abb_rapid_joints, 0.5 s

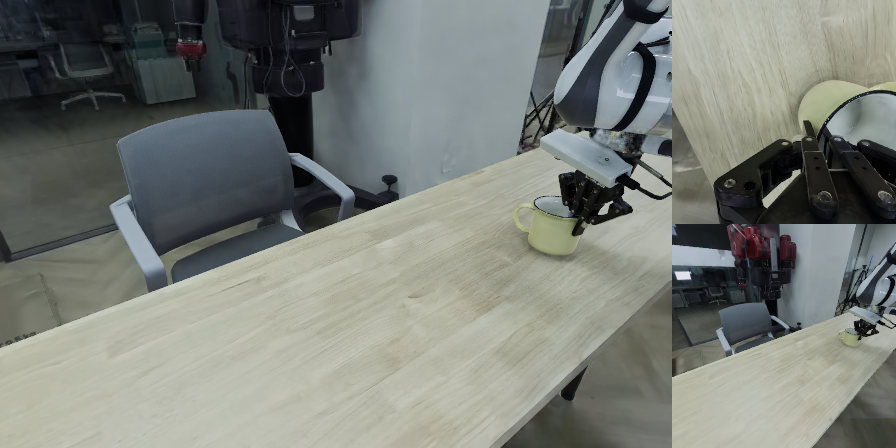R joints -14 40 -17 -114 33 158 50, 525 -332 64, 12 -3 -99, 95 -27 13, 9. Camera 289 396 448, 69 -52 -50, -61 -79 -2
MoveAbsJ [-14.4,40.4,-16.6,-114.0,33.2,157.8,49.6], vmax, fine, tool0;
g_MoveTo 9.5;

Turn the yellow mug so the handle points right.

MoveAbsJ [-15.3,43.9,-17.7,-99.6,18.5,141.3,31.4], vmax, fine, tool0;
g_MoveTo 0.0;
